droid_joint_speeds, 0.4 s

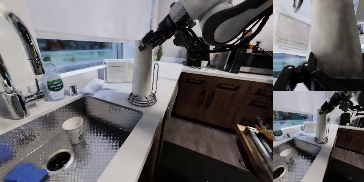R joints -22 -6 15 -135 -34 179 37, 654 -40 280, 76 -13 -64, 16 99 0, 81. Camera 421 481 299, 42 -82 -39, -88 -47 4

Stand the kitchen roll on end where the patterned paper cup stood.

[0.10, -0.03, -0.08, 0.01, 0.16, -0.04, -0.15, 0.31]
